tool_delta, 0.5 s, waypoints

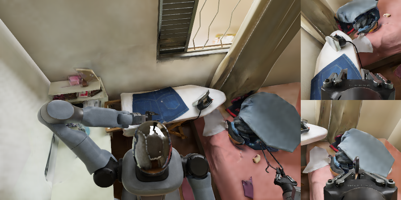R 712 962 179, 35 55 76, 94 -26 -24, 7. L 59 1004 519, 70 61 36, 3 49 -87, 34. Camera 1485, 0 83 55, 100 0 0

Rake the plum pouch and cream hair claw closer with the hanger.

R478509525496493497493 L500500500500500500501
